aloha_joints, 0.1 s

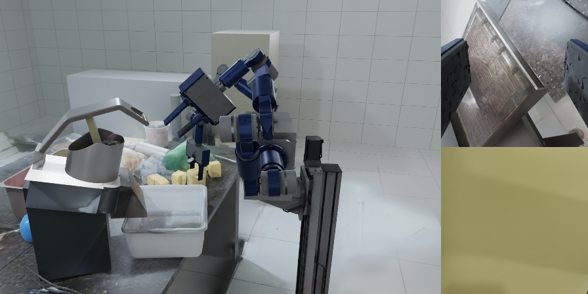R joints 26 49 109 100 -81 34 4, 398 -431 144, 9 -5 -99, 64 -76 10, 70. L joints -85 50 0 -108 -122 110 -4, 352 357 651, 75 12 -66, -57 -38 -73, 52. Torso joints 679. Base. Head -24 42. Camera 149 1434 985, 6 -94 -34, -100 -6 0
[-1.485, 0.873, -0.006, -1.887, -2.133, 1.917, -0.072, 0.60, 0.459, 0.847, 1.894, 1.751, -1.410, 0.596, 0.069, 0.82, 0.679, 0.000, 0.000, 0.000, -0.418, 0.732]

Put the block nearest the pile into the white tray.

[-1.485, 0.873, -0.006, -1.887, -2.133, 1.917, -0.072, 0.61, 0.565, 0.821, 1.943, 1.759, -1.326, 0.734, 0.038, 0.76, 0.679, 0.000, 0.000, 0.000, -0.417, 0.732]
